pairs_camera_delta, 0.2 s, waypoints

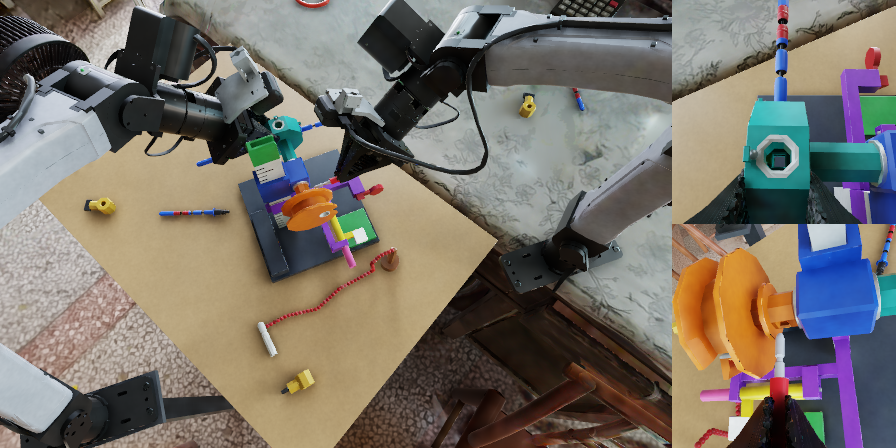R 12 -74 603, -63 66 41, -34 -71 62, 8. L -101 -135 620, 66 2 75, 36 87 -34, 26. Camera 709, -2 -37 -93

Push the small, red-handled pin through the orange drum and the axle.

R: position x=-3 y=+1 z=+3 rotation rx=+0.4 ry=+0.8 rz=+0.2 grip=-6 | L: grip=-4
